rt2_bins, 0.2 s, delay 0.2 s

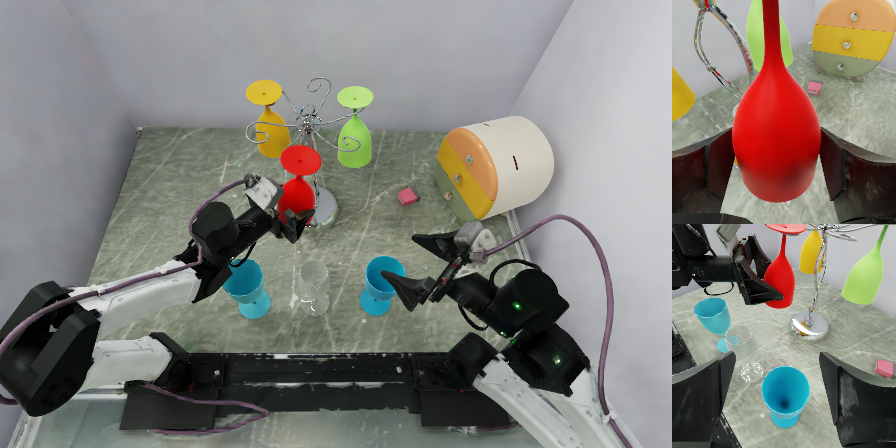R 149 -146 298, 65 76 0, 76 -65 1, 86. L 315 52 224, 72 -70 3, -70 -72 -4, 79. Camera -124 -4 854, 52 -4 -86, -1 -100 4

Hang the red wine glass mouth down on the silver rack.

0 128 128 128 128 128 128 0 129 127 128 128 127 128 0
